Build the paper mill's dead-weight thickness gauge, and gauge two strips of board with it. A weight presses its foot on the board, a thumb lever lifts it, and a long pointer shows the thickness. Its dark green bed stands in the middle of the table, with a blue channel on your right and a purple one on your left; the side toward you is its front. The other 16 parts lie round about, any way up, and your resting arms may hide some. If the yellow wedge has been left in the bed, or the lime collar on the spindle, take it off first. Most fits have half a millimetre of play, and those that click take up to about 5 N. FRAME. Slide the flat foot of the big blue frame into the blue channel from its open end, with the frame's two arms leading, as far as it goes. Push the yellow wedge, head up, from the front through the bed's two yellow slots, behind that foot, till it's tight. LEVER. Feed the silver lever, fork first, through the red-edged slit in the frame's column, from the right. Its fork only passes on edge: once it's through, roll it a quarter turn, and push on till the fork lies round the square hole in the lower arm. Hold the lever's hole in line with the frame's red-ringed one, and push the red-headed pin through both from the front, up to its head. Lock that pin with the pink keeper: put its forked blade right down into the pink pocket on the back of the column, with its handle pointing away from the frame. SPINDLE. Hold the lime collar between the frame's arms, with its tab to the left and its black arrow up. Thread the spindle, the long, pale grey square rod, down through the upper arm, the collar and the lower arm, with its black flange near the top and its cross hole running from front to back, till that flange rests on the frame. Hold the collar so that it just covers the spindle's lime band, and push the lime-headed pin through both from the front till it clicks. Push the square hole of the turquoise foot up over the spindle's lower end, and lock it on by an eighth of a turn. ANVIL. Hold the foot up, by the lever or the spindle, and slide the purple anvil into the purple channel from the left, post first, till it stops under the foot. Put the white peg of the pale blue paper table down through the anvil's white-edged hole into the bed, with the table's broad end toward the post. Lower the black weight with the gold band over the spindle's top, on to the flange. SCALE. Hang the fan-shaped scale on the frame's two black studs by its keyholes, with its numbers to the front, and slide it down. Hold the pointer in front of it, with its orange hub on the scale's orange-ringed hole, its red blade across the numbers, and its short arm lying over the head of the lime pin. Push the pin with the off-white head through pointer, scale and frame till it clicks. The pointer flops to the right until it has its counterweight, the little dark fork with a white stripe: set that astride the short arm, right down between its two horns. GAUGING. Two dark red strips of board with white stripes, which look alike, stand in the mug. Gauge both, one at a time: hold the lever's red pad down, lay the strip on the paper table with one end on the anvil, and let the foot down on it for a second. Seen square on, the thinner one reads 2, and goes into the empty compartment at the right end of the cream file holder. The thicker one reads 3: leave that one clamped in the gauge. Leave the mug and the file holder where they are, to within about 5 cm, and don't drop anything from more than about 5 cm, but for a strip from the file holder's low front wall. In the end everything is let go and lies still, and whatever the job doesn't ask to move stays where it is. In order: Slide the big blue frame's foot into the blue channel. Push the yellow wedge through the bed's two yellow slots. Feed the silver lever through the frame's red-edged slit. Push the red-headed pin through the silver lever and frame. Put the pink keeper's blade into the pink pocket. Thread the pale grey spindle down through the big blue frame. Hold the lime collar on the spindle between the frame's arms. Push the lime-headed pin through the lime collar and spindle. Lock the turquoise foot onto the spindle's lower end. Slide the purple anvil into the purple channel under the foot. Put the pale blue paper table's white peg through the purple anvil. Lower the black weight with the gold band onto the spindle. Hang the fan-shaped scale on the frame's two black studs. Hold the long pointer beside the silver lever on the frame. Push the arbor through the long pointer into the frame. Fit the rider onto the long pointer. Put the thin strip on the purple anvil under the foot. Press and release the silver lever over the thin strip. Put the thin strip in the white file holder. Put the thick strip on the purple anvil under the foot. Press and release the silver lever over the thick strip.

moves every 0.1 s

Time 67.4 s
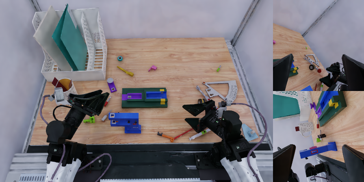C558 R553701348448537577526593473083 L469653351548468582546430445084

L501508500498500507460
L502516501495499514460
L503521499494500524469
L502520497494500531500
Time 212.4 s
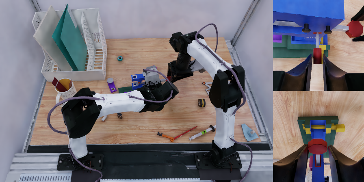C558 R540701392500600495514495401034 L522700382499552585596477515014

L501500507
L501499508
L501499507
L501499506
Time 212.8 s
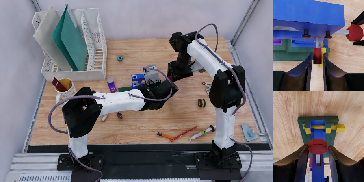C558 R540701392500600496514496401034 L522700384499552585596477515014

L500499507
L500500508
L500500508
L500500508
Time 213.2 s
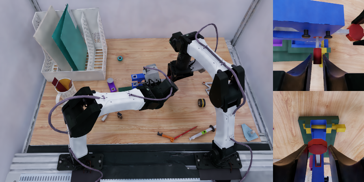C558 R540701392500600496514496401034 L522700384499552585597479514014

L500500507
L500500507501499497490
L500500507501499497490
L500500507501498497490
L500500507501498497490
L500500507501498497490
L500500507501498497490
L500500507501498497490
L500500507501498497490
L500500507501498497490
L500500507501498497490
L501500503500498497490
L501500499500498497490
R500500500 L501500498500498497490
L502500498
R500501500 L502500497
R500502500 L503500496
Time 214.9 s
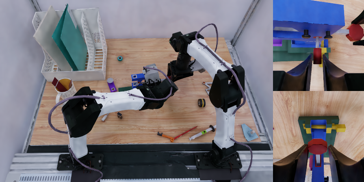C558 R540701392500600496514496401034 L522700384499552585596478514014

R500500500 L502499498
R500498500 L501499500
R501499501 L501499502
R503500501 L501499504
R502500501 L500499507
R500500500 L500499509
L500499509
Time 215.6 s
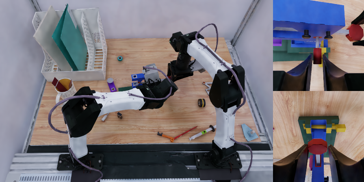C558 R540701392500600496514496401034 L522701384500553585596477515014

L500499508
L500499508
L500499508
L500499508
L500499508
L500499508
L500499508
L500499508
L500499508
L500499507
L500499507
L500499507
L500500504500499499490
L501500500500500500490
L502500498
L502500496500499499490
R499501499 L502500496
R498501498 L502499497501498499490
R499499499 L502499500
R501498499 L502499502
R502499500 L502499505
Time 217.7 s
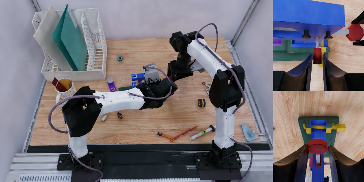C558 R540701392500600496514496401034 L522701385500553585596477515014

R503500501 L502499507
R502501500 L501499510
R501503499 L499499512
R501503499 L499499512
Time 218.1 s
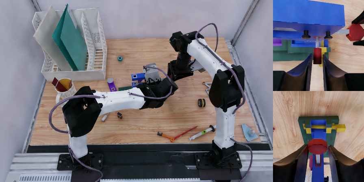C558 R540701393500600496514496401034 L522701385499554584596478514014

R501501499 L499499511
R501500499 L500499511501498498490
L500499511501498498490
L500499511501498498490
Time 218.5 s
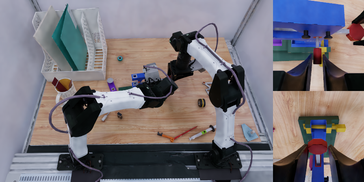C558 R540701393500600496514496401034 L522701385500554584597478514014

L499499511501498498490
L499499511502497498490
L499499510502497498490
L499499510502497498490
L499499510502497498490
L499499510502497498490
L499499510502497498490
L499499510502497498490
L499499510502497498490
L499499510502497498490
L499499510502497498490
L500500506501498499490
L501500503500499499490
L502500499
L503500496
R499500498 L503499496501499498490
R497500497 L503499496502498498490
R499499498 L502499497502498498490
R501498499 L501499499502497498490
R502499500 L501499501502498498490
R503500500 L500499503502498498490
R502502500 L500499505502498499490
R501503499 L500499508
R499503498 L499499511502498499490
R497502497 L499499513502497498490
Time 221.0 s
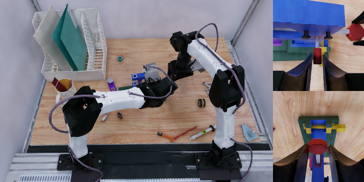C558 R540701393500600496514496401034 L522701385500554584597478514014

R499501498 L500499513502497498490
R501500499 L500499513502497498490
L500499511502498498490
L500498506
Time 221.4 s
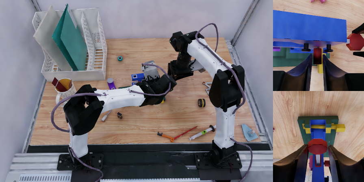C558 R540701393500600496514496401034 L522701389499553585595475517014

L501498498
L501498496
L501498496
L501498496
L500498497
L499498498
L499498499
L499499499
L499498499
L499499499
L499499499
L499498499
L499499499
L499499499
L499499499
L498499501
L498499504
L498499505
L498499507
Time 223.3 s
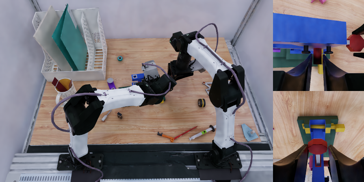C558 R540701392500600496514496401034 L522701389499553585596476516014

L498499507
L498499506
L500499505
L500499505
L500499505
L500499505
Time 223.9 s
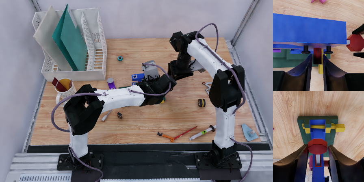C558 R540701392500600496514496401034 L522701389499553585596477516014

L500499504
L500499504
L500499504
L500499504
